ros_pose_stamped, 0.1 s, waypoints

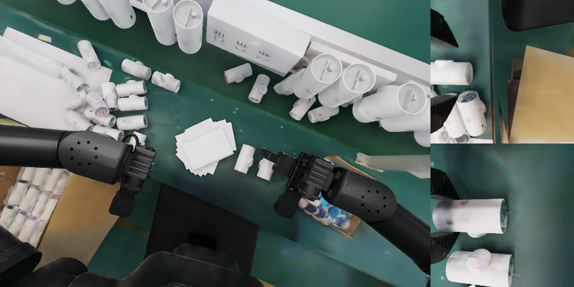R 322 -153 26, 20 15 -97, 14 97 18, 44. L 208 286 87, 5 37 -93, 12 92 37, 69. Camera 264 29 764, 7 2 -100, 23 -97 0
right_pose: {position: {x: 0.3217, y: -0.1533, z: 0.0258}, orientation: {x: 0.076, y: 0.989, z: 0.082, w: 0.095}}
right_gripper: {position: 0.0438}
left_pose: {position: {x: 0.2082, y: 0.2859, z: 0.0866}, orientation: {x: 0.066, y: 0.980, z: 0.189, w: 0.015}}
left_gripper: {position: 0.0692}

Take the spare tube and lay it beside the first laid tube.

right_pose: {position: {x: 0.3219, y: -0.1515, z: 0.0225}, orientation: {x: 0.078, y: 0.989, z: 0.087, w: 0.093}}
right_gripper: {position: 0.0000}
left_pose: {position: {x: 0.2070, y: 0.2867, z: 0.0867}, orientation: {x: 0.067, y: 0.980, z: 0.189, w: 0.013}}
left_gripper: {position: 0.0702}
